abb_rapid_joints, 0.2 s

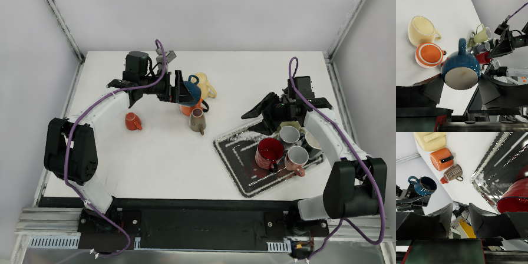R joints 6 80 59 -38 -34 56, 299 -153 163, 37 60 -70, -49 -51 -70, 46. L joints -16 97 73 -11 44 -18, 381 63 185, 34 -82 -46, -55 -57 61, 85. Camera -182 -6 940, 49 3 -87, 2 -100 -2
T_ROB_R: MoveAbsJ [5.8,80.1,59.3,-38.0,-34.4,56.1], vmax, fine, tool0;
T_ROB_R: g_MoveTo 46.2;
T_ROB_L: MoveAbsJ [-16.5,97.3,73.0,-10.5,43.8,-18.0], vmax, fine, tool0;
T_ROB_L: g_MoveTo 85.5;

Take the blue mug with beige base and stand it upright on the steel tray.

T_ROB_R: MoveAbsJ [4.3,81.3,55.4,-26.2,-45.4,52.0], vmax, fine, tool0;
T_ROB_R: g_MoveTo 45.9;
T_ROB_L: MoveAbsJ [-19.7,93.2,63.4,12.3,47.2,-34.6], vmax, fine, tool0;
T_ROB_L: g_MoveTo 44.1;
